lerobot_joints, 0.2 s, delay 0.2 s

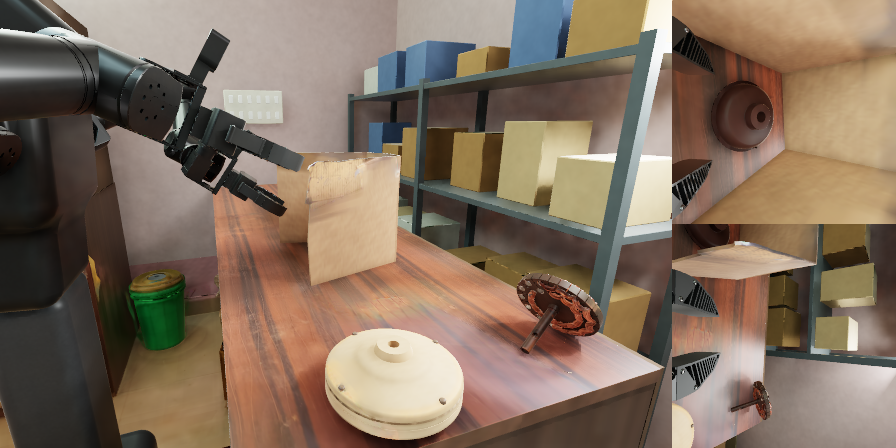R joints 35 -91 -53 -148 -124 20 -61, 450 -240 291, 90 5 -43, 6 -100 2, 34. L joints 59 141 44 -135 123 -23 64, 496 79 136, 81 -11 -57, -13 -99 1, 77. Camera 313 -832 352, 33 91 -27, 94 -34 -1
{"right_j1.pos": 35.1, "right_j2.pos": -91.4, "right_j3.pos": -53.2, "right_j4.pos": -148.4, "right_j5.pos": -124.4, "right_j6.pos": 20.1, "right_j7.pos": -60.8, "right_grip.pos": 36, "left_j1.pos": 59.4, "left_j2.pos": 141.2, "left_j3.pos": 43.9, "left_j4.pos": -135.4, "left_j5.pos": 122.5, "left_j6.pos": -23.2, "left_j7.pos": 64.0, "left_grip.pos": 82}

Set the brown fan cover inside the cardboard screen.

{"done": true}
